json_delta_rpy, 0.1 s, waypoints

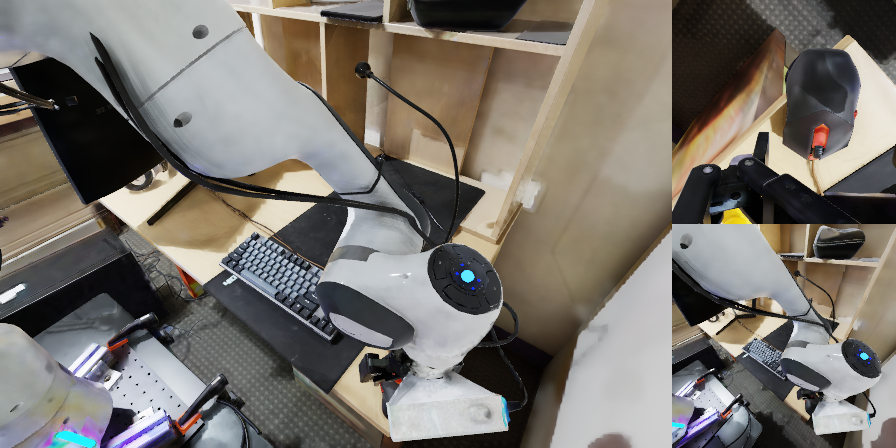R 371 -415 77, 14 11 -98, -63 77 0, 89. Camera 104 -475 643, 61 44 -65, 58 -81 -1

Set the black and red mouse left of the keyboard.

{"arm": {"position": {"x": 6.4, "y": 5.5, "z": -46.3}, "rotation": {"roll": 0.2, "pitch": 0.5, "yaw": -0.4}}}
